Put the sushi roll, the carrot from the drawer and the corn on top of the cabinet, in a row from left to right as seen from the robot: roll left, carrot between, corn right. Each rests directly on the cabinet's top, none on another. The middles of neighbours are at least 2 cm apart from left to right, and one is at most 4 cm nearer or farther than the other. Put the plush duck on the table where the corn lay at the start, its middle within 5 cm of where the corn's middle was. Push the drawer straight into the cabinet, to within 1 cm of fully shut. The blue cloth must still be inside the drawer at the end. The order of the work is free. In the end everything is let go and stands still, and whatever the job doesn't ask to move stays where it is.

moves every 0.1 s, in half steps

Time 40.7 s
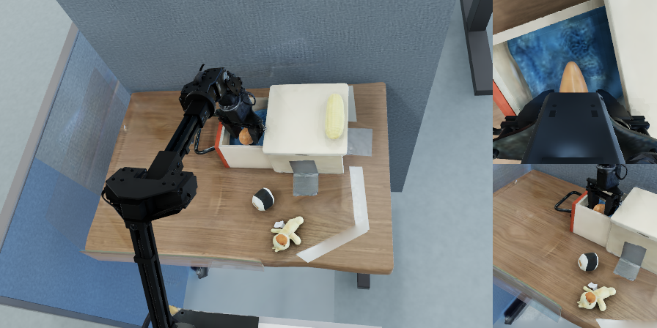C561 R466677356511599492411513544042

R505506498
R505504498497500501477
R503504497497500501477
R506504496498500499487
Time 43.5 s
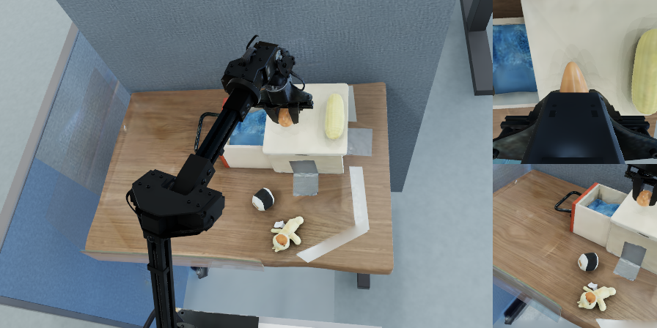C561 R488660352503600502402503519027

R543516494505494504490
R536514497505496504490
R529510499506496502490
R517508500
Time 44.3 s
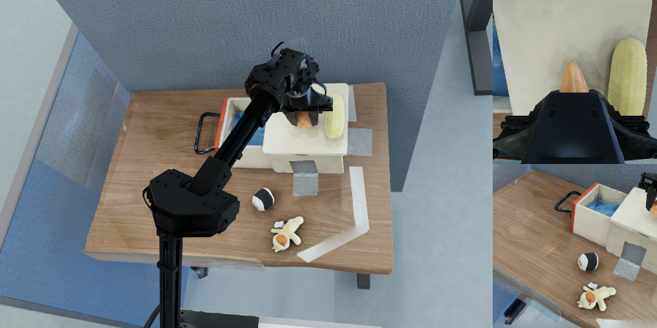C561 R495663352502600507401501514027

R502522501
R500516500
R500508500501500503516
R503506499501502503516
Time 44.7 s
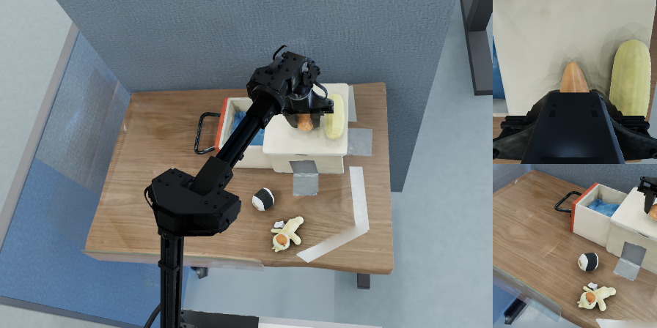C561 R495665352502600507401501514035

R500506500500500500512
hold
R500506500
hold
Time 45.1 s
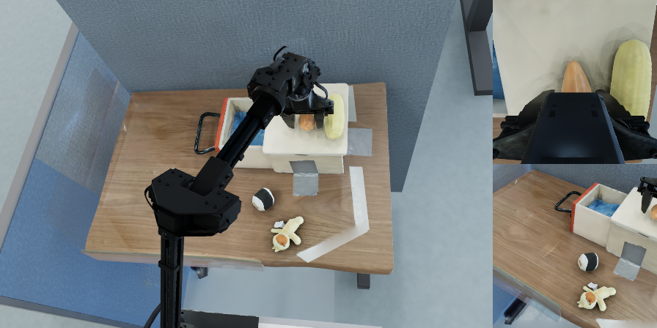C561 R495665352502600507401501514042

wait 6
R501478498
R501458498
R501440498
R502430501
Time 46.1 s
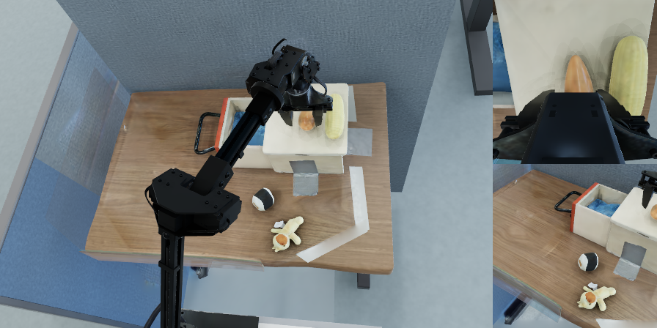C561 R494661352500600504401499514042

R476440506501502498460
R453448509501502496460
R432468514501500496472
R417486519500496494492
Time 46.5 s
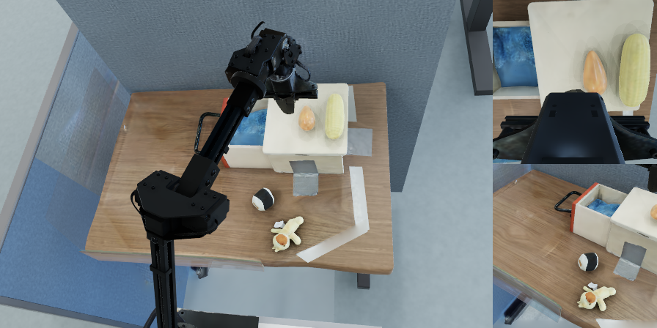C561 R487653353501600505401500517000

R415496518499494493500
R416502520498494495500
R417506519500496496500
R418512517498496495500
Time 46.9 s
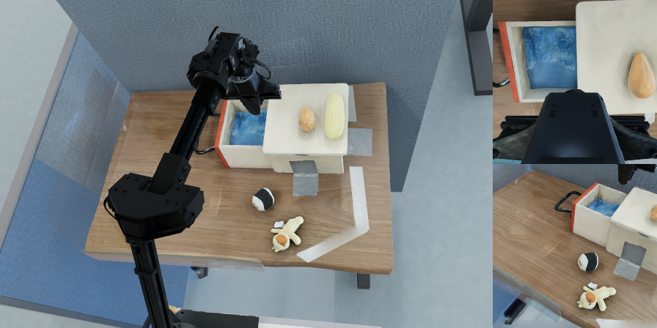C561 R473655356504600502401504516000

R419512515498496495500
R417516519500496496500
R420518517500496496500
R420522517498496495500
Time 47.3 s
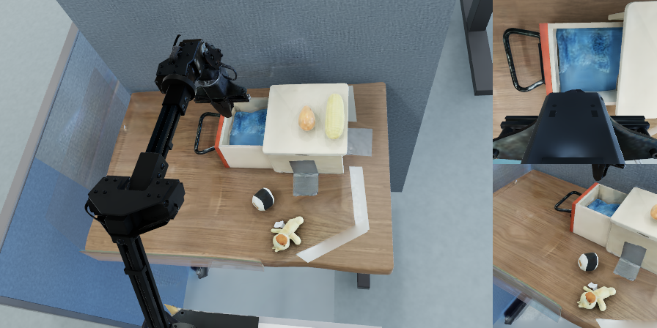C561 R459658359507600502402507517000

R422528516498496495500
R421528514498494495500
R423536514496494494500
R426540513498496495500
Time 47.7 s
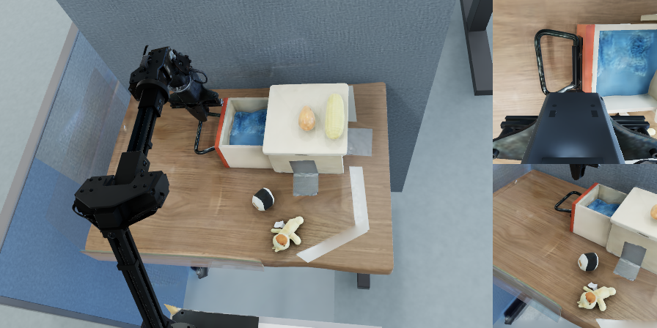C561 R446664362510599501402510516000

R428542514498496495500
R432546514498496495500
R438552514496496494500
R446550511495498496500
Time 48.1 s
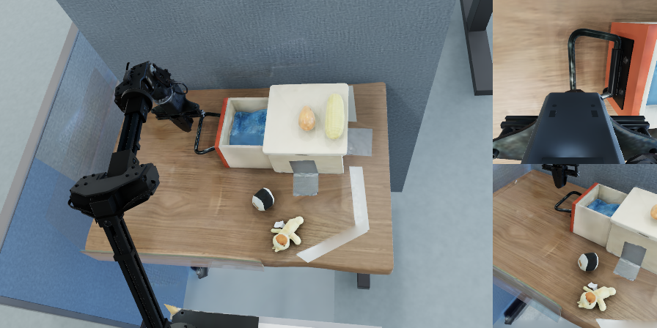C561 R435674363514599497402514516000

R462534509
R476532506
R489530506501498496500
R493530501
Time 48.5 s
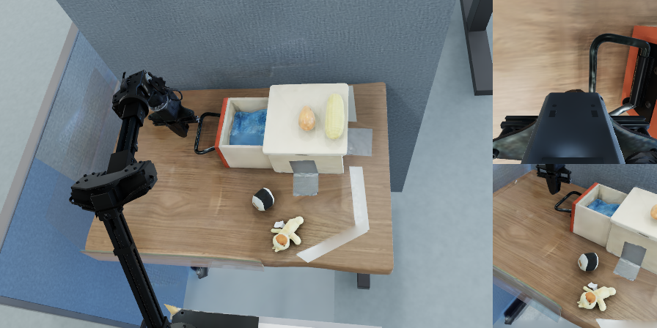C561 R432680364515599497402515515000

R493526501
R495520502
R497516503
R496516500
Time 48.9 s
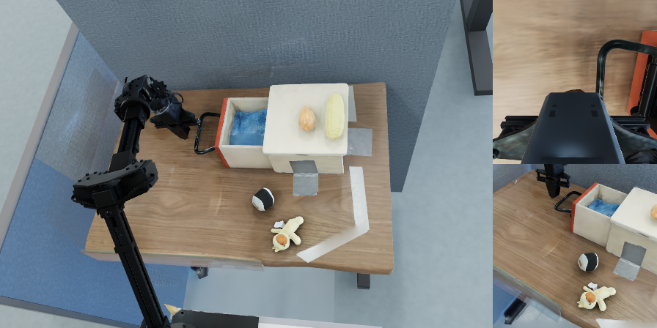C561 R431684365515599498402515515000

R496516500
R496516500499500497500
R496514500
R496506500
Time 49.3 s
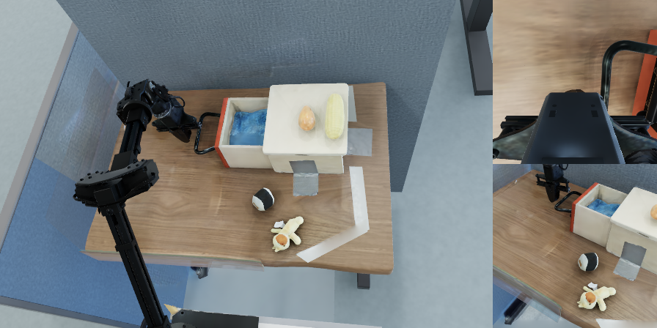C561 R431687365516599497402516515000

hold
hold
R497498503
R499498504
hold
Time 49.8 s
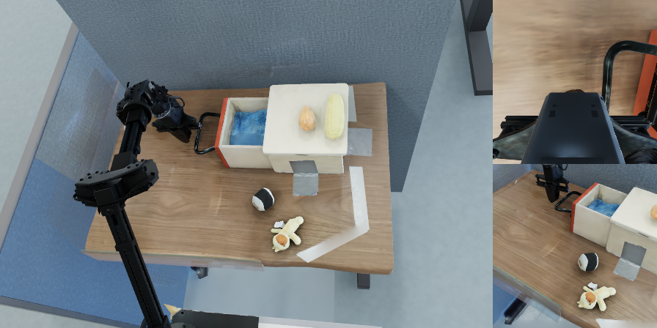C561 R430687365516599497402516515000

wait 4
R522494498
R544488498
R564486496
R583492492
R577490492
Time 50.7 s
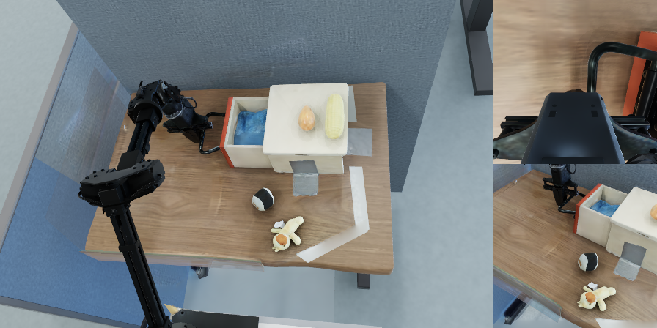C561 R438687364516599497402516512000

R584492490
R588492490
R584494490
R561492494
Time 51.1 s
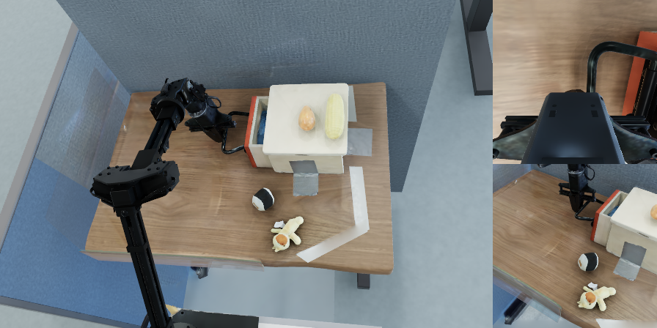C561 R450687363516599497402516513000

R552494493
R548496493
R546496493
R544494492
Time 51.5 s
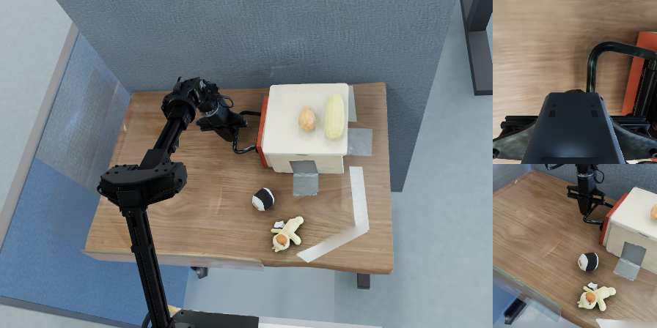C561 R455687362516599497402516513000

R540496492
R535494494
R532494496
R532494496
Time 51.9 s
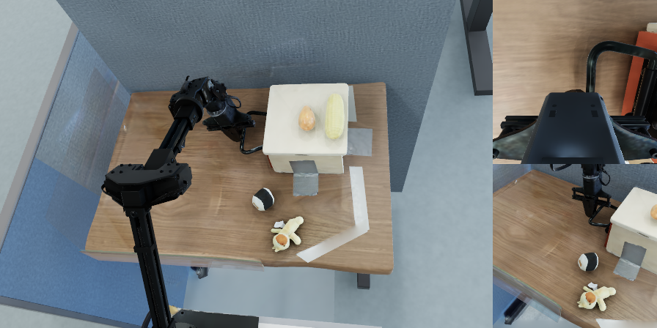C561 R459686362516599497402516513000

R532496496
R530496495
R523496496
R519496497
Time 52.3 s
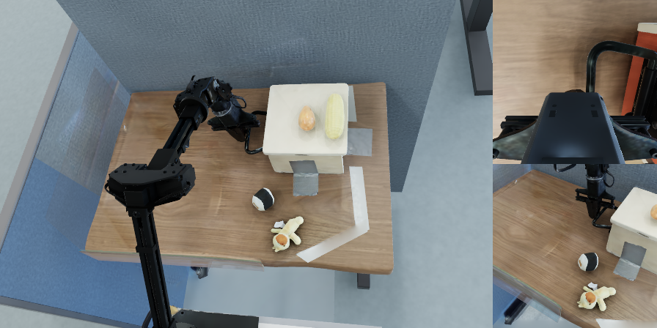C561 R461686362516599497402516514000

R514496497
R514494497
R514496497
R514498497
R509496499
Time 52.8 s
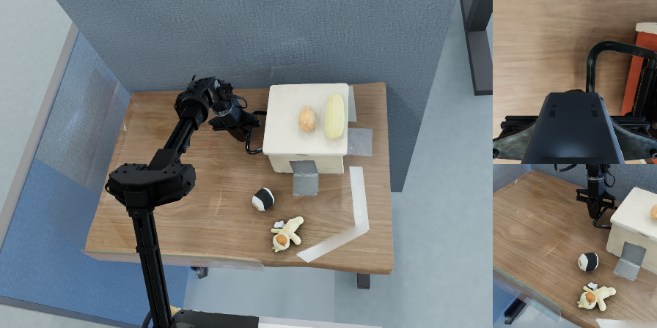C561 R461686361516599497402516513000

R508498497
R505498498
R504498500
R504500501
R504498500
hold
R492484482502516501500
R484468464505530504500
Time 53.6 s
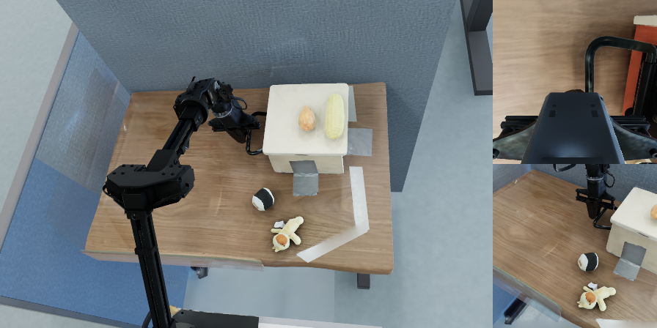C561 R462685359515599497403516520000

R481462445506536507540
R480468438506536507540
R478476437508534507540
R477478439507532509526
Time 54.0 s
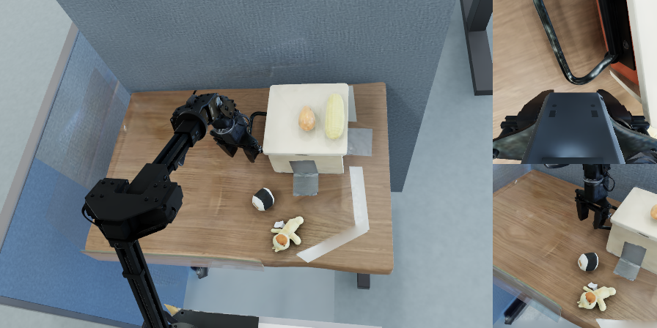C561 R463680346512599496412513546048

R494482439507534509512
R508484443507534509500
R501492466503520508500
R507496473504518506500
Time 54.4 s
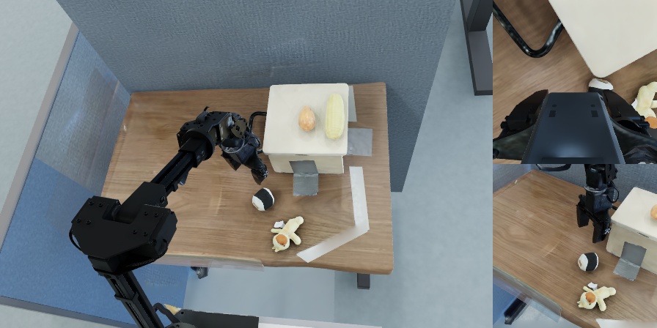C561 R467677336507600497423507564055

R507502473503520508500
R508500469501520507500
R502500484502514505500
R496506490502510505500
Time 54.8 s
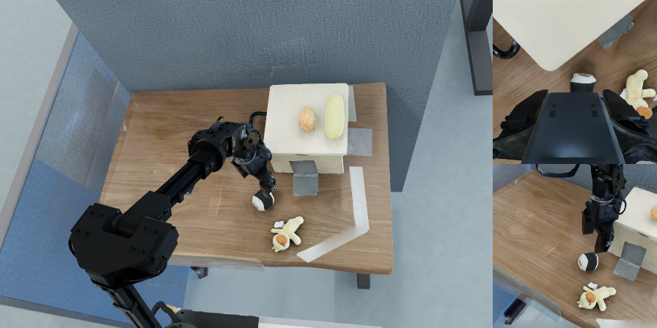C561 R471677330504600498432504573055

R491514490501508507500
R492514488500508506500
R493510491500508504500
R491512494500506504500
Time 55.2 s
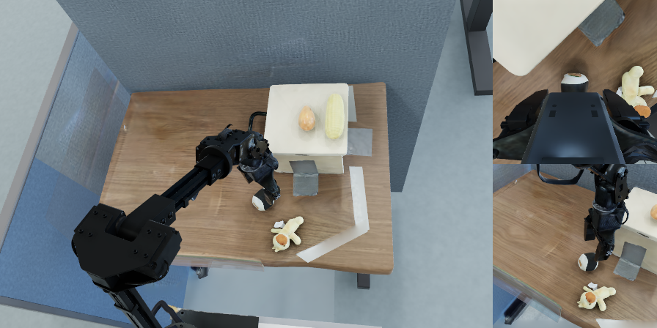C561 R472679328502600498436503577055

R489512496500506504500
R490510494500506504500
R487510495500504504500
R486508499
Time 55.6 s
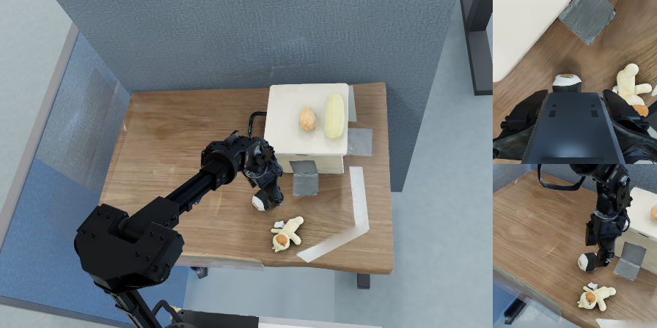C561 R474681326501600499440502580055

R483504506
R482502508
R483502506
R482502508
R481504505
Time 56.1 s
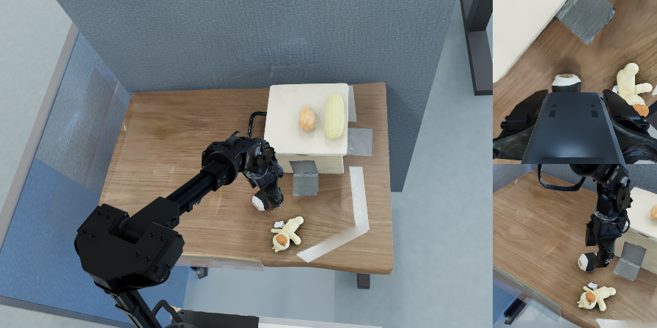C561 R473681326500600499441501581055

R488502504
R490502504
R492502503
R496500500
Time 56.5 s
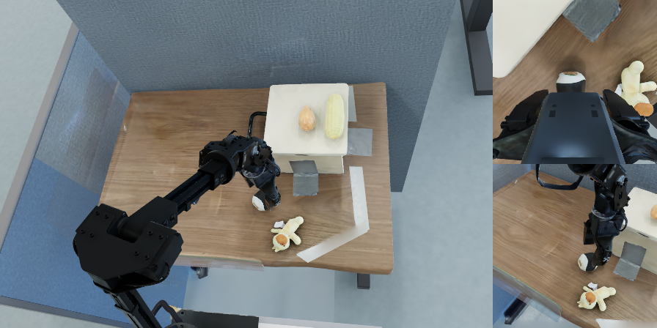C561 R472681326500600499440501580055

hold
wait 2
R492512499
R486524499
R488542497
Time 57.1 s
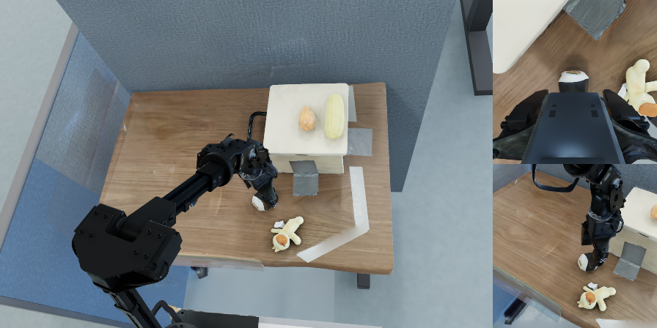C561 R471683326501600501440500580055

R494552498
R497546497
R500528496
R501512498499500502468
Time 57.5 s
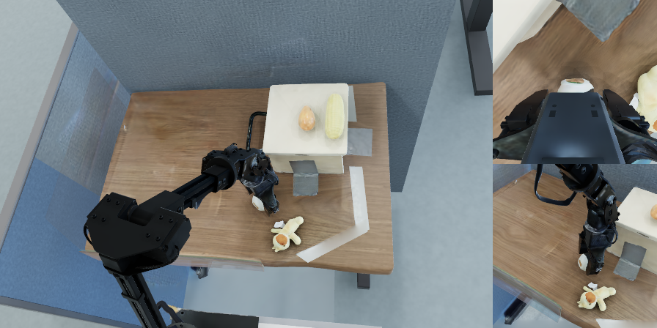C561 R470690326500600500441500580049

R501506498500500500468
R501504498500500500480
R501504498498500499492
R501504498498500499493
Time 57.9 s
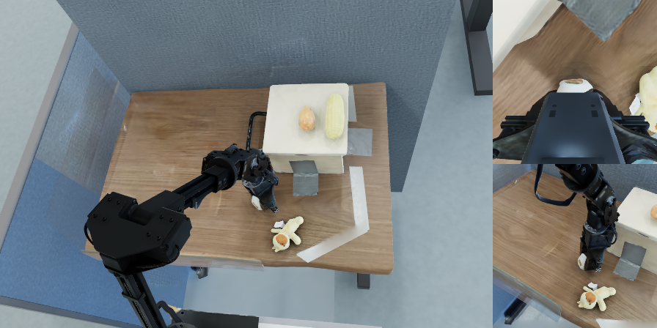C561 R470690326500600501441499581031

R503502499498498499493
hold
R501482498
R500462500
R501422503
R502390505
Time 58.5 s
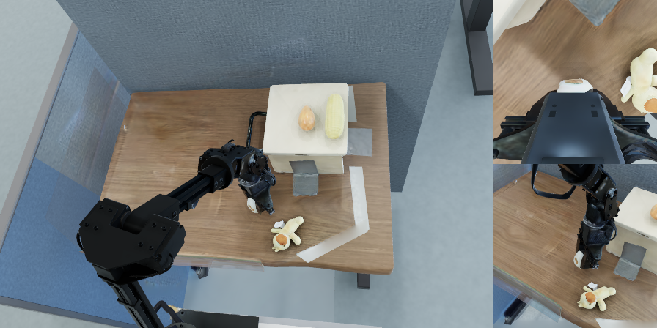C561 R468683324497600495441502581031

R505418509508500497490
R506460511508500497490
R503486503
R504492501
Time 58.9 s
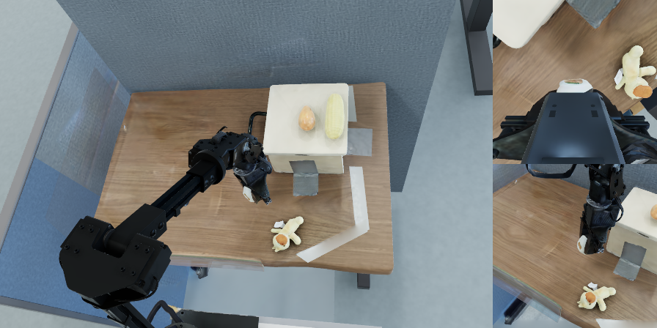C561 R469676325498600499441500581031

R504494501
R503494503
R501496503
hold
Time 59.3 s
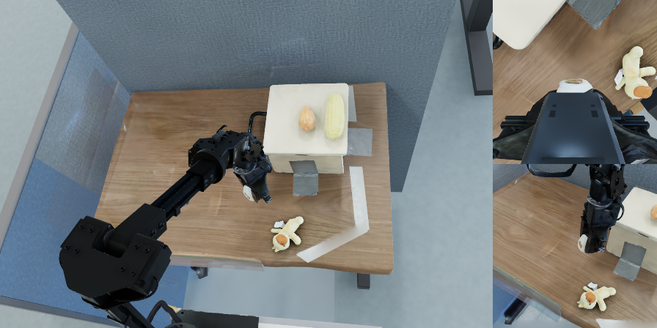C561 R469675326498600499441500581031

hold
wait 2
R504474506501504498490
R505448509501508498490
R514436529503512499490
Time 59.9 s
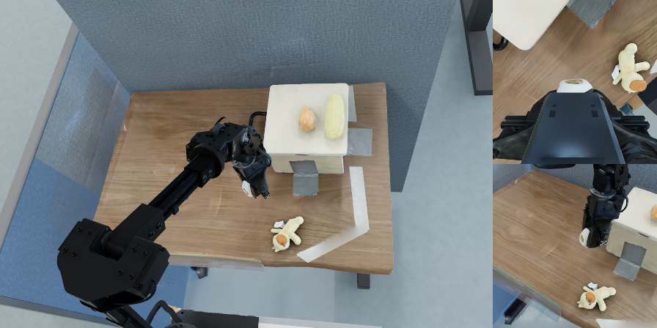C561 R470670327498600498444501583026

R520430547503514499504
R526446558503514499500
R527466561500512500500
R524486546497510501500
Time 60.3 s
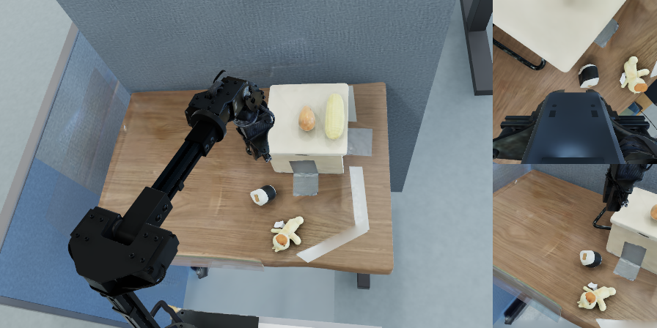C561 R474657338499600501451499587023

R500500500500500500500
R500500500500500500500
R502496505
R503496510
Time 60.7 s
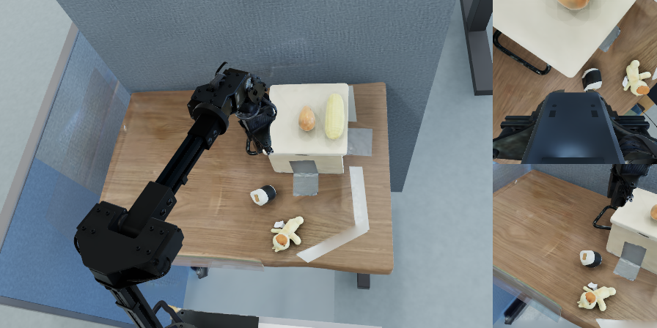C561 R475657339500600501452499588023

hold
hold
R487528490499492502533
R471556482497484501533
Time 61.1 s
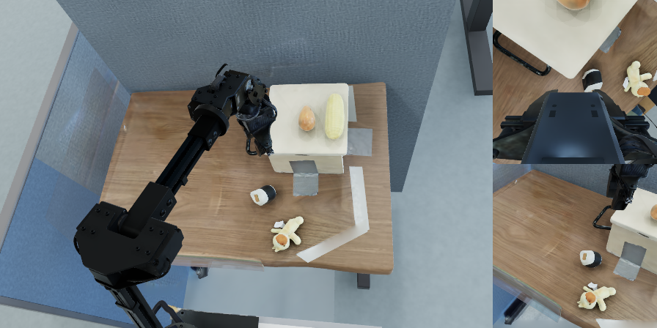C561 R474659339500600501451499587044

R476544484497488501520
R477542482500486500500
R478554478502480501500
R477558471497480501500
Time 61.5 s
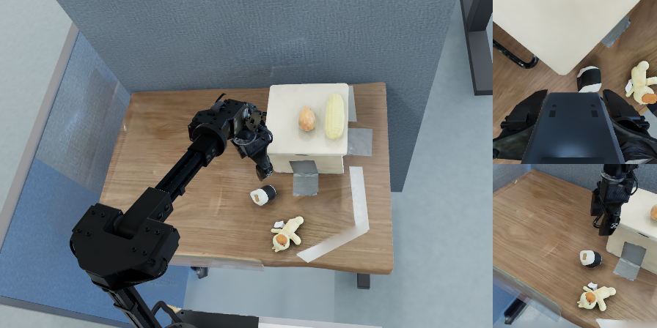C561 R471670335499600500442500581056

R486532486500488500500
R496526488500490500500
R504528484500488500500
R506530481499492502500
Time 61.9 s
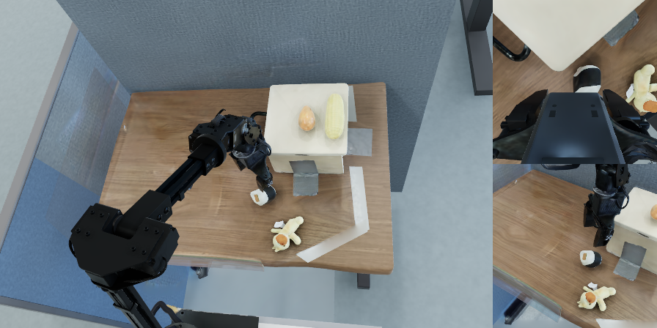C561 R469675332500600500435500576056

R507524483500494500500
R508520486
R504516489500496500500
R503516488
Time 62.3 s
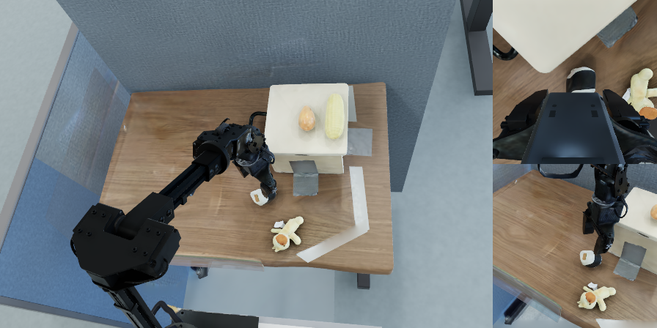C561 R470678330500600501433500574056

R504516489499496502500
R504518489499494502500
R506516491
R503512493
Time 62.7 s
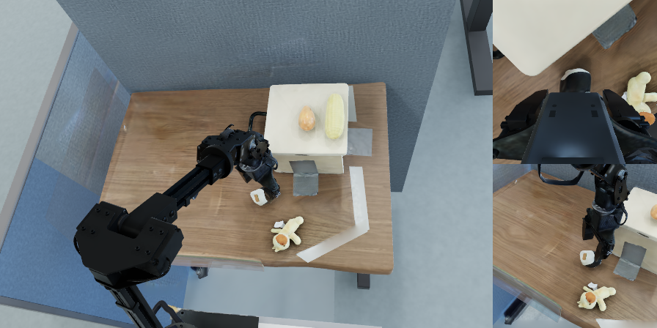C561 R471680329500600500431500572056

R502508494
R501504498
R499504497
R499504497
R499504497
hold
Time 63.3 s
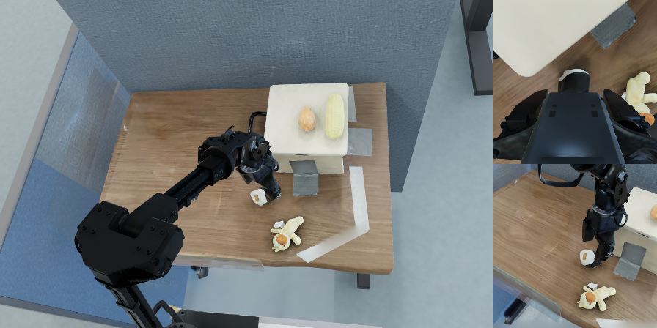C561 R472681329500600500431500572056

hold
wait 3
R496518499
R492536499
R493546497
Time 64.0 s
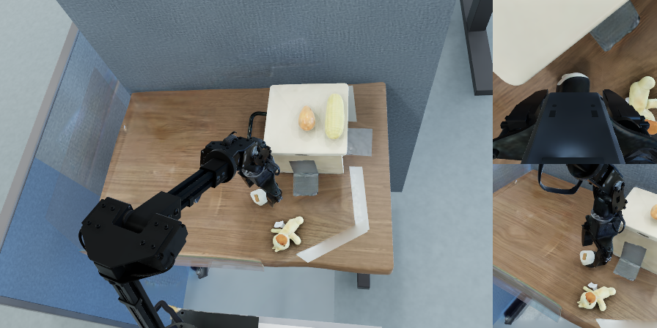C561 R472685328501600501431500572056

R494546498
R496532499
R496522499
R497510501500500500466
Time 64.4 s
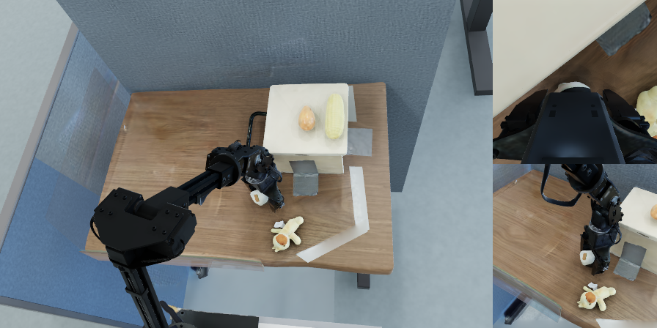C561 R472691328501600500431501572049

R497504501500500500466
R497500501500500500478
R496500500500500500487
R496500500500500500488
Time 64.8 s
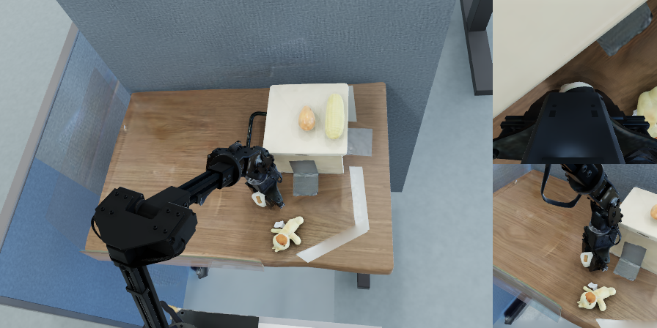C561 R472691328501600500431501572034

R497500501500500500488
R497480501
R498460499
R497424501
R502390505
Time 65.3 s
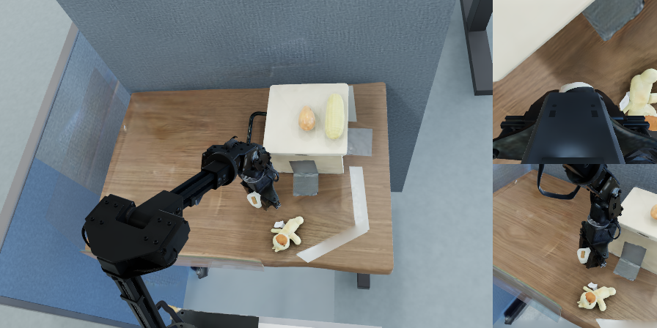C561 R470684326498600495431502572034

R503420508507500499490
R504462510508502497490
R503488503
R501494503
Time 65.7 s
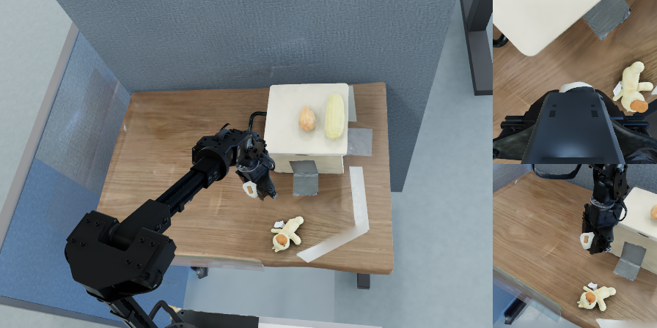C561 R470677327499600499431500572034

R501496503
R501494503
R501496503
hold
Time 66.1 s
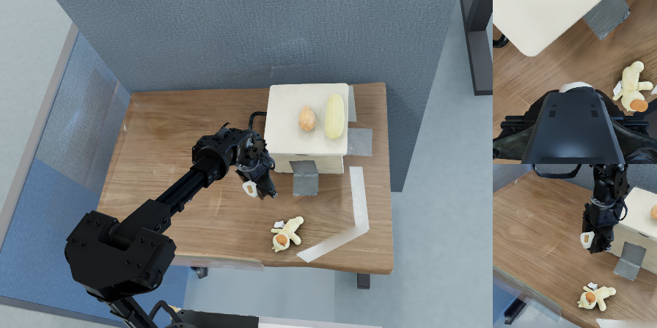C561 R470676327499600499431500573034

hold
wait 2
R503470503500512500490
R503440508502524501490
R513426527503530499490
